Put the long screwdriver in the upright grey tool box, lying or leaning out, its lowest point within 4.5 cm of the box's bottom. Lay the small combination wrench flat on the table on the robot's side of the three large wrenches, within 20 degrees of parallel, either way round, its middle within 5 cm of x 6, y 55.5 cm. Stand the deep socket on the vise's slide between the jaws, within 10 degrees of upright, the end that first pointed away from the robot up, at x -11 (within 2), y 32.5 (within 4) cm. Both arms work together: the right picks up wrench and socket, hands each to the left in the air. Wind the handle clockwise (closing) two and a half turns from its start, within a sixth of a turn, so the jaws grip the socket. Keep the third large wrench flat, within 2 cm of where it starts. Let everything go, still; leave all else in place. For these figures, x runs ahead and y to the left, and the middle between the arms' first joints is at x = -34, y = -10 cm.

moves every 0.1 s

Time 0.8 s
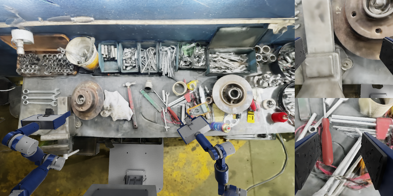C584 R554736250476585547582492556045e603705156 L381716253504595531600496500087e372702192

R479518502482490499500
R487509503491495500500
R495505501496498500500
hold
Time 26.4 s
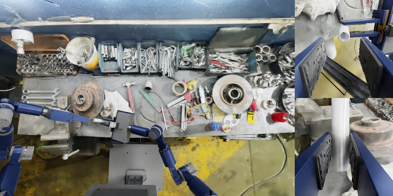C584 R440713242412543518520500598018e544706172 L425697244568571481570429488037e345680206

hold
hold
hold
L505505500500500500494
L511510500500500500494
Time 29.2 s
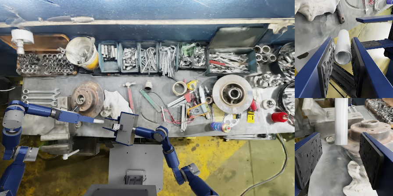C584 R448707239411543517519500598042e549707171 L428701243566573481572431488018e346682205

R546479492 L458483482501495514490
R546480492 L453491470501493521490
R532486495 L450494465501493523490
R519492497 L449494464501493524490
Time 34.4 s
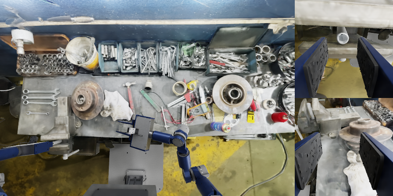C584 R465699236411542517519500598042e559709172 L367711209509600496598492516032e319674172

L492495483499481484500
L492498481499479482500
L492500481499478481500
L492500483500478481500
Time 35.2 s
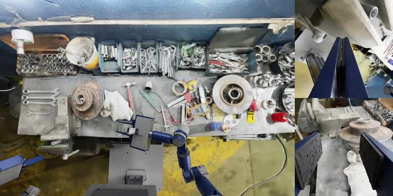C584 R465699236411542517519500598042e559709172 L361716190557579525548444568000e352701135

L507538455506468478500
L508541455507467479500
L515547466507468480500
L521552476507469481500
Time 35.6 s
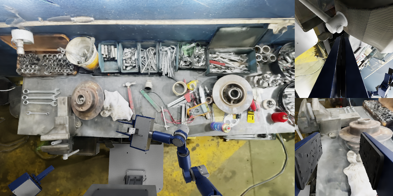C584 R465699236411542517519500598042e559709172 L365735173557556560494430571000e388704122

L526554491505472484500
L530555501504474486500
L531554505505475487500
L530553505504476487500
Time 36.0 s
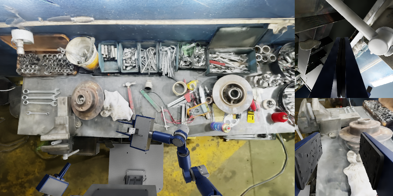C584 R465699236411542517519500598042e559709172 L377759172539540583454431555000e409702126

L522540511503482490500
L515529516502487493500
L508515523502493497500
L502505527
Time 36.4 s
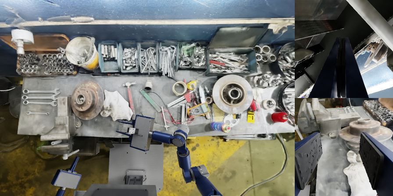C584 R465699236411542517519500598042e559709172 L383770178527536589440434545000e414702131

L499501524
L499500518
L500500509
L500500502
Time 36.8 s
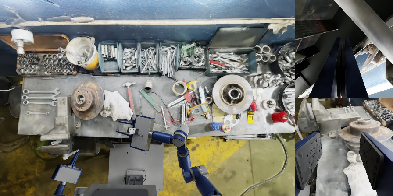C584 R465699236411542517519500598042e559709172 L382770186527535590440433544000e416703135

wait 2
L497502500
L494503500
L487504499
L482504499
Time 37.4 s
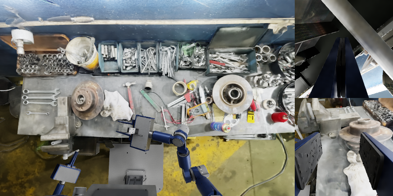C584 R465699236411542517519500598042e559709172 L379772187528535590439434544000e412704135

L476502499
L471501498
L463494498
L460487498
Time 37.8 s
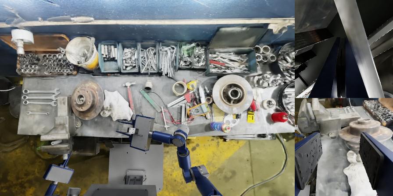C584 R465699236411542517519500598042e559709172 L369771186529534590439435545000e404706133

L460475498
L461464498
L473456498
L483450499
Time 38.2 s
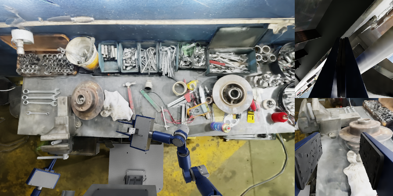C584 R465699236411542517519500598042e559709172 L353755184528536589439435545000e398706129

L499448501
L511448502
L525455503
L536462504
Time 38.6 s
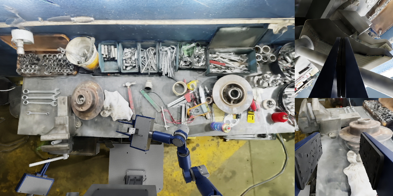C584 R465699236411542517519500598042e559709172 L358734185526536589440434545000e407703129

L545474504
L551485504
L553500504
L552512504
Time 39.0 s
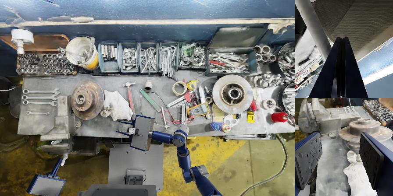C584 R465699236411542517519500598042e559709172 L377729187526536590440433544000e425697133

L545525504
L539535503
L527544503
L516549502
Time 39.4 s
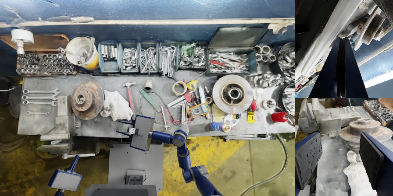C584 R465699236411542517519500598042e559709172 L395746188527535590439434544000e434692139

L500550501
L488550500
L474544499
L463538498
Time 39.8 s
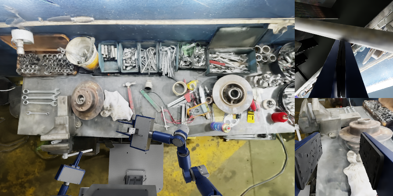C584 R465699236411542517519500598042e559709172 L389766188527534590438435544000e422699136

L454525497
L449514497
L447500497
L447488496
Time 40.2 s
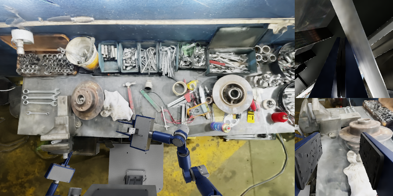C584 R465699236411542517519500598042e559709172 L368771187528534590438435544000e405706133

L453475497
L460465498
L473456499
L482449500
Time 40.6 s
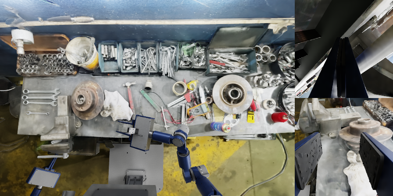C584 R465699236411542517519500598042e559709172 L353755186528536589439435545000e398706129

L498448501
L511449502
L525455503
L536461503
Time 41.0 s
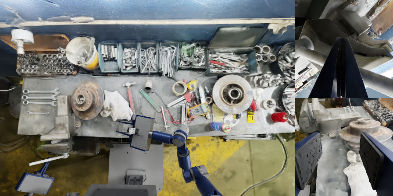C584 R465699236411542517519500598042e559709172 L358734187526536589440434545000e407703128

L545474504
L551485504
L553499504
L552511505
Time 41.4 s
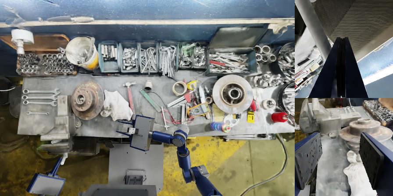C584 R465699236411542517519500598042e559709172 L380730188526536590440433544000e426696133

L545525504
L539535503
L527543503
L517549502
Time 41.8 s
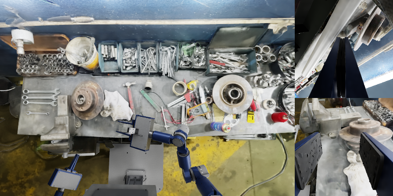C584 R465699236411542517519500598042e559709172 L394743189527535590439434544000e436690139

L501550501
L489550500
L474544499
L463538498
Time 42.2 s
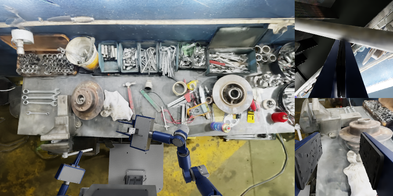C584 R465699236411542517519500598042e559709172 L389766189527535590438435544000e423699136

L454526497
L449515496
L447500497
L446489497
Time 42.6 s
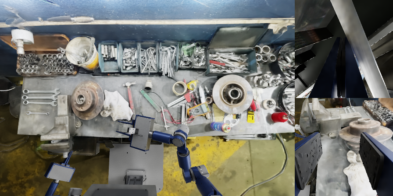C584 R465699236411542517519500598042e559709172 L368771188528534589438435545000e405705132

L453475497
L460464498
L473456499
L482450500
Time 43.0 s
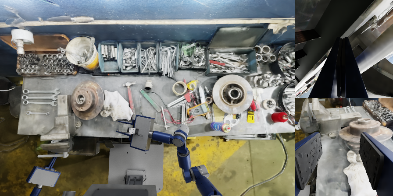C584 R465699236411542517519500598042e559709172 L353755187528536589439435545000e398706129

L498449501
L511449501
L525455502
L535461504
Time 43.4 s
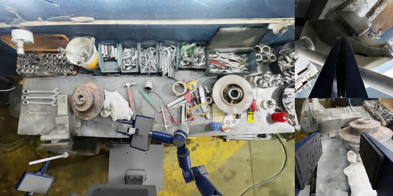C584 R465699236411542517519500598042e559709172 L358734188526536589440434545000e407703128

L545473504
L551484504
L546496503
L539504503
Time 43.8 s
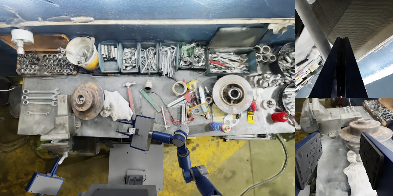C584 R465699236411542517519500598042e559709172 L375728189526536590440433544000e424697131

L527507503
L518507502
L509504501
L502501500
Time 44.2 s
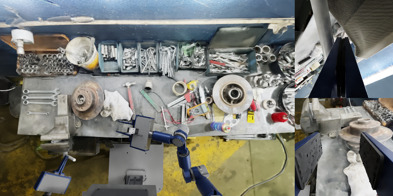C584 R465699236411542517519500598042e559709172 L384731190527535590439434544000e431693135

hold
hold
L498498493
L496497486
L499498472500500499540
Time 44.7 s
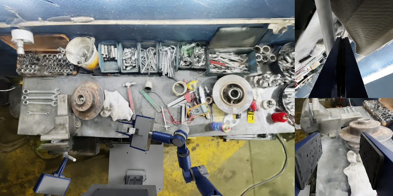C584 R465699236411542517519500598042e559709172 L384730186527534590439434544010e431693132

L502500460500500499540
L501500468500500500523
L501500480
L501500491
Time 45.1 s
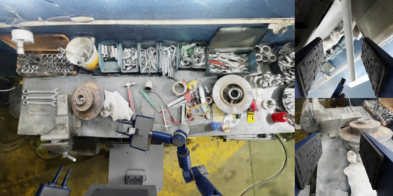C584 R465699236411542517519500598042e559709172 L384730174527535590438435544042e429691126

L500500498
hold
hold
hold
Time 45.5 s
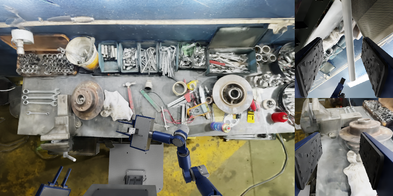C584 R465699236411542517519500598042e559709172 L384730174527534590438435543042e429691126

hold
hold
hold
hold
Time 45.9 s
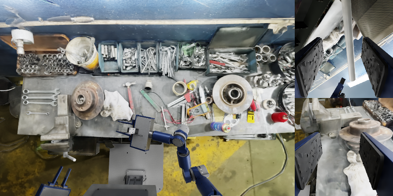C584 R465699236411542517519500598042e559709172 L384730174527534590438435543042e429691126

hold
hold
hold
hold
